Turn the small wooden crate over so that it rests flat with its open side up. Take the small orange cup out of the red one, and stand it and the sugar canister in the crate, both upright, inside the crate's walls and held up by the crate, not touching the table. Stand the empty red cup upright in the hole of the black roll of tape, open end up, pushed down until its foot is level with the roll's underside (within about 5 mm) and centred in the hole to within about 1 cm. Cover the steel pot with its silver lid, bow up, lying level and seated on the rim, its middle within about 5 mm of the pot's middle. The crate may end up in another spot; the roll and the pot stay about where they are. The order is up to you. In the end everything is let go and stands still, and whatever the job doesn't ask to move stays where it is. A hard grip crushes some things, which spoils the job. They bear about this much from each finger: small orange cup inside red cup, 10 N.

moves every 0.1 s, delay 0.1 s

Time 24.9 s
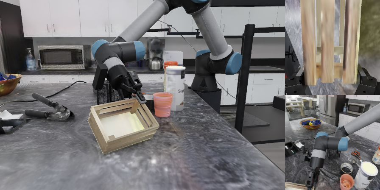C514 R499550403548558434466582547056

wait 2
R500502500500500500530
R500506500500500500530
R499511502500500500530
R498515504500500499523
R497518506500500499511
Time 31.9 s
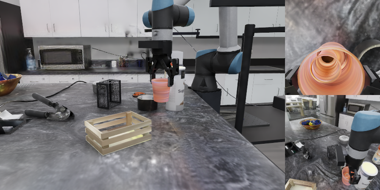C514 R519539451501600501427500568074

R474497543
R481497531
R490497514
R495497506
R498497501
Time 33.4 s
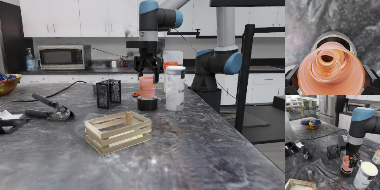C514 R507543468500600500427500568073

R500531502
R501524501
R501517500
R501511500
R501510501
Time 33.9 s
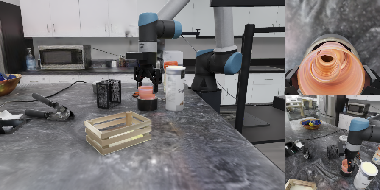C514 R507552468500600500427500568073

R501507501
R501504500
R501503500
R501503500
R501502500
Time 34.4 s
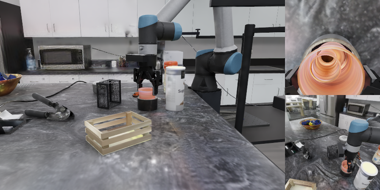C514 R507554468500600500427500568073

hold
hold
hold
R501500500500500500514
R501500500500500500512
R501500500500500500512
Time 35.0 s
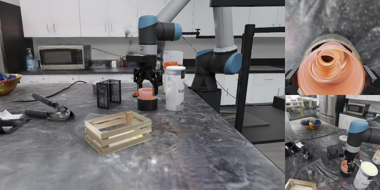C514 R507554468500600500427500568075

R500500500500500500508
hold
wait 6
R500486500
R500472500
R499466500
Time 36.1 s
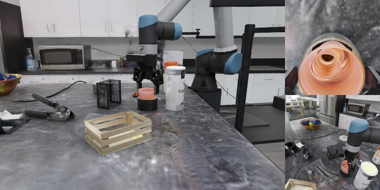C514 R507552468500600500427500568085

R499470499
R499482499
R499491499
R499497500
R499498500
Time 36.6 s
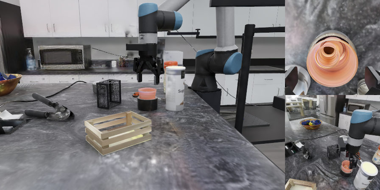C514 R507543468500600500427500568085

R499498500
R499498499
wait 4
R500502499500500500460
R501504498500500500460
R501505497500500500460
R502506497500500500460
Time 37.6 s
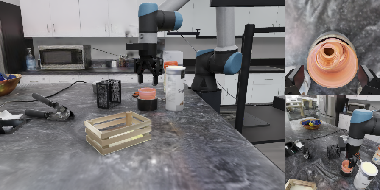C514 R507543468500600500427500568062

R502508498500500500460
R503509498500500499460
R503513498501500499469
R503517498501500499484
R502521499
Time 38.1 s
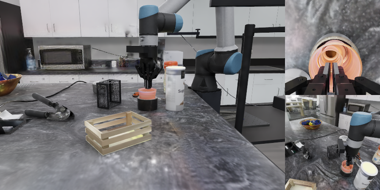C514 R507546467500600500427500568003

R502523500
R502520500
R502515500
R502509500
R502506500
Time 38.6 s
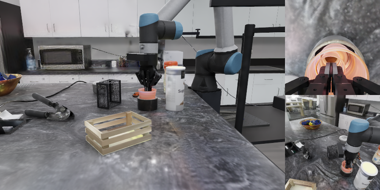C514 R507553467500600500427500568001

R502504500
R502504500
R502503500
R501502500
hold
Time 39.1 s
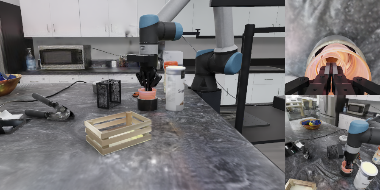C514 R508554467500600500427500568001

hold
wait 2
R500500500500500500514
R500500500500500500514
R500500500500500500514
hold
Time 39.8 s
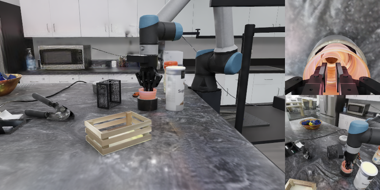C514 R508554467500600500427500568014

hold
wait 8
R500485500
R500470500
R500454500
R499449500
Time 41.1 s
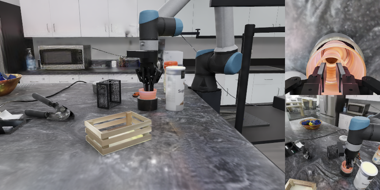C514 R508548467501600501427500568015

R498446496
R496447493
R487465469
R478481448
R472496432
